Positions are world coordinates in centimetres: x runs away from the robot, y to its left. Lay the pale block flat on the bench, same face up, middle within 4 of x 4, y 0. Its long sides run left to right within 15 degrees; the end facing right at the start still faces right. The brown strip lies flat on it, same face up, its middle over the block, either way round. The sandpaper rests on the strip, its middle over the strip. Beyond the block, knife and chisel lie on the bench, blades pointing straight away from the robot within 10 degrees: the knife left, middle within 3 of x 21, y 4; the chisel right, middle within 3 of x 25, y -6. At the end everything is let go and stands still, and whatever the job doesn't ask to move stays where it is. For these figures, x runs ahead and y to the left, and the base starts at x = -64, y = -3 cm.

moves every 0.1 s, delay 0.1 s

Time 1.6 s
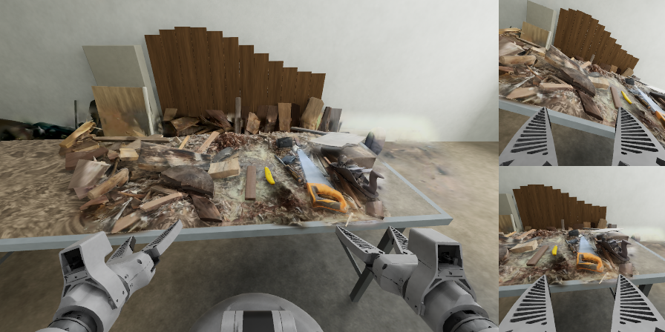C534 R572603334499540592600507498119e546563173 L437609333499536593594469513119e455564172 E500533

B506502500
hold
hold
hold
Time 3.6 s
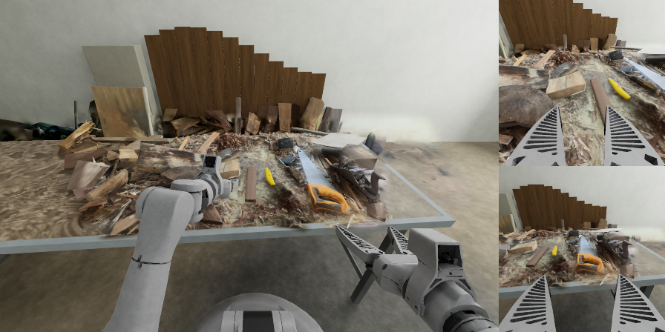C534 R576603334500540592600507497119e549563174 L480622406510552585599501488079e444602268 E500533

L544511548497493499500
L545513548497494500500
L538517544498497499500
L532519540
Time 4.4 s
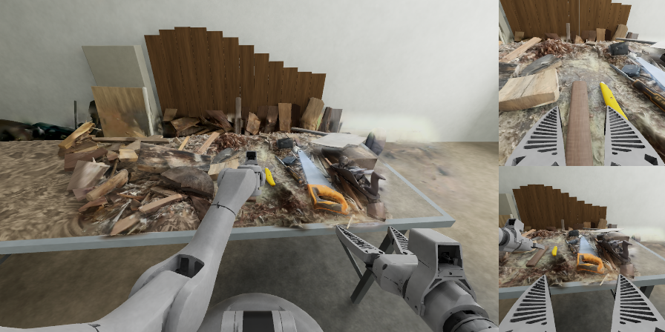C534 R576603334500540592600507497119e549563174 L501638433504556583600500496079e459590292 E500533

L498498502
L499499501
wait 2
L500508507
L500518513
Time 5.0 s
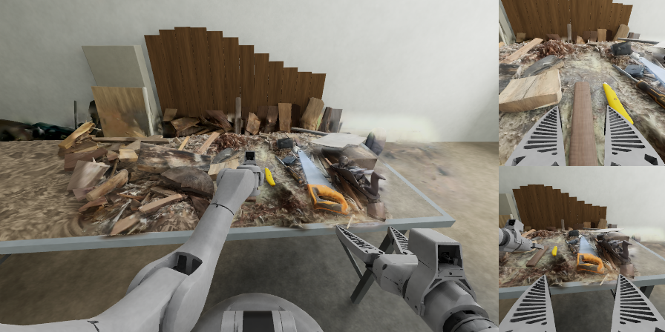C534 R576603334500540592600507497119e549563174 L501638434503556583600500496079e458589293 E500533

L501521514
L500520514
L501516512
L501511510e495487514
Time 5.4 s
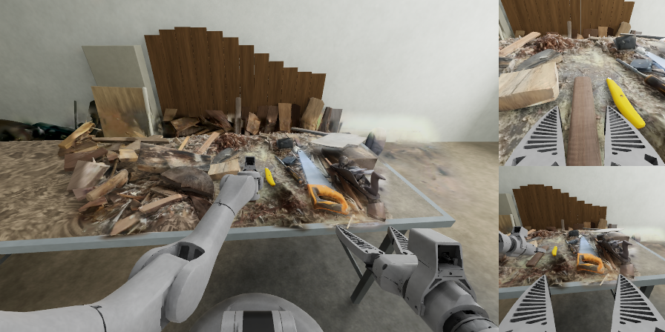C534 R576603334500540592600507497119e549563174 L500648439503556583600500496079e458585298 E500533

L501506507e495489512
L494504507
L498501504
L502499501
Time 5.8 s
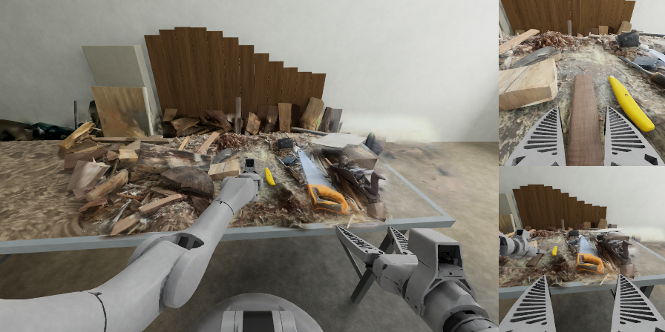C534 R576603334500540592600507497119e549563174 L500650441503556583600500496079e457582302 E500533

L503499500
L503500500
L503499500
L503499500
L502499500
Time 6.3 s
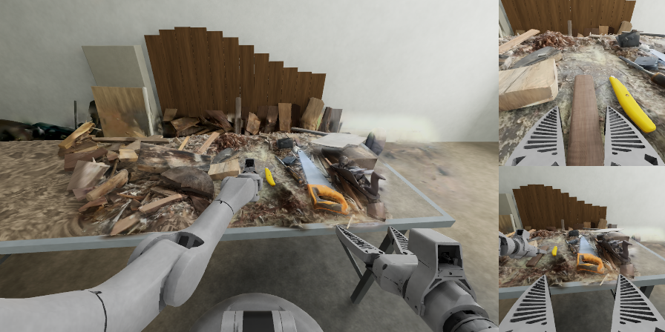C534 R576603334500540592600507497119e549563174 L500650441503556583600500496079e457582302 E500533

hold
hold
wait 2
L500500499500500501460
L500500499500500501460
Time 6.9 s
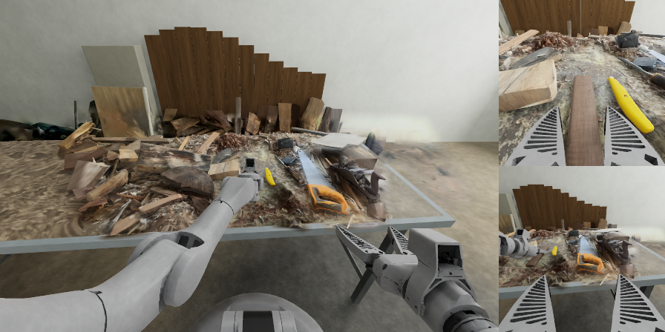C534 R576603334500540592600507497119e549563174 L501650441504556583600500496060e457582302 E500533

L499501500500500500460
L499501500500500500460
L499501500500500500460
L499501500500500500460
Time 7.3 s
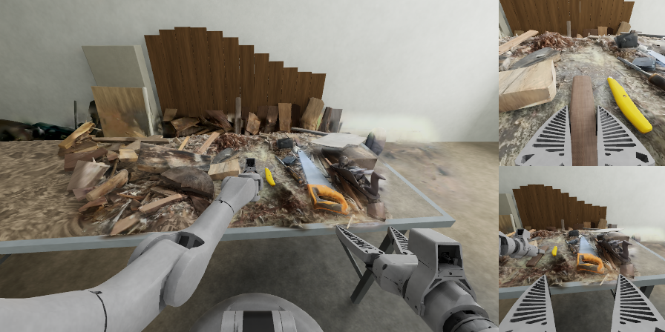C534 R576603334500540592600507497119e550564174 L501650441504556583600500496047e457582302 E500533

R496501505498496499500 L499495500
R493502510497492498500 L499488500
R487499518496486496500 L499477500501501500490
R484500523494482495500 L499471500501502500490
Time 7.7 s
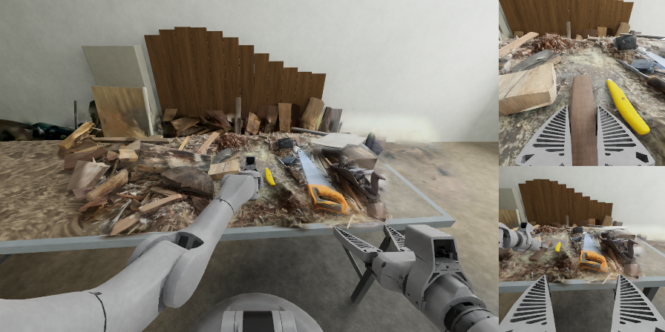C534 R573605338491545589600504508119e558574182 L501645441504555583600500495047e456583301 E500533

R480498529494479494500 L497462499501503500490
R478497533493476493500 L496454498501503500490
R479498534493475492500e587539598 L485450492501505500490
R482496536494476491500e585513597 L475450487501507500490e466505494
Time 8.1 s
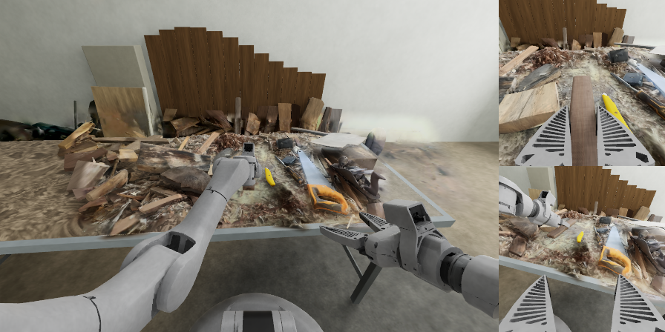C534 R565607348470556578594501535119e580593205 L500630441508554584600500490047e451584300 E500533

R483499533493476490500 L460461480502512500490e444506488
R484500533492476490500 L450469477503516500490
R483500532492476491500 L442481473503517501490
R485499532493476491500 L441487471503518501490
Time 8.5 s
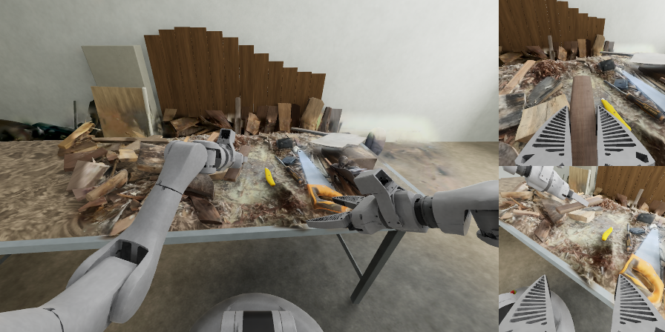C534 R553610361451570552572499569119e610588244 L483613432529551581595498467047e426584293 E500533

R488496530495479492500 L439490471502518501490
R492493529496483493500e524452560 L439488472503517501490
R490492526496484494500e513458555 L440487472503517501490
R493488528498486494500 L442489472503518501490
